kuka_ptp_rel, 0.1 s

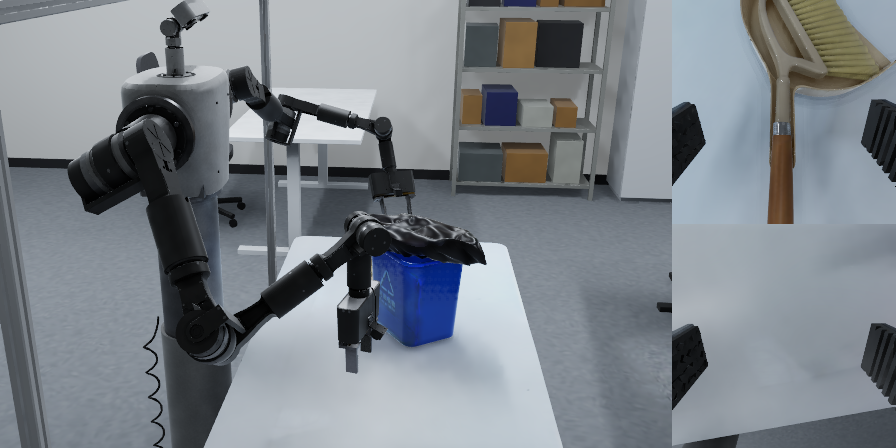R joints -61 56 75 -106 45 121 40, 468 -407 205, 1 0 -100, -26 -97 0, 79. L joints -104 -29 118 -85 -96 63 71, 519 610 159, 20 -52 -83, -93 -37 1, 80. Camera 563 -1774 991, -10 93 -34, 99 10 0

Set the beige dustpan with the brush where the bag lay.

R: GRIP(80.0)
L: PTP_REL {A1 -0.58, A2 0.55, A3 0.52, A4 -1.02, A5 1.05, A6 0.47, A7 -1.97}
